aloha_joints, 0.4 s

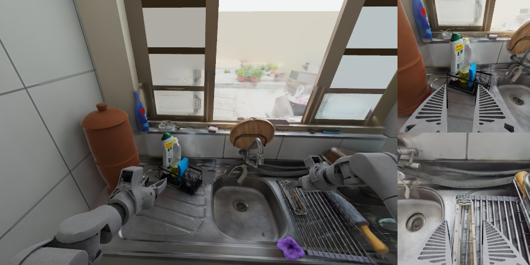R joints -39 -41 7 -96 39 -77 2, 602 -450 78, 54 0 -84, -1 -100 -1, 74. L joints 78 5 -2 -157 -4 66 -7, 506 188 228, 87 -15 -46, -16 -99 1, 65. Base. Camera 57 25 700, 87 -1 -50, 0 -100 0
[1.370, 0.086, -0.035, -2.740, -0.061, 1.149, -0.126, 0.54, -0.689, -0.708, 0.118, -1.676, 0.685, -1.338, 0.033, 0.62, 0.000, 0.000, 0.000]

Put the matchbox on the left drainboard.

[1.121, 0.176, -0.033, -2.477, -0.119, 1.027, -0.266, 0.54, -1.274, -0.716, 0.493, -2.123, 0.823, -1.072, 0.056, 0.62, 0.000, 0.000, 0.000]
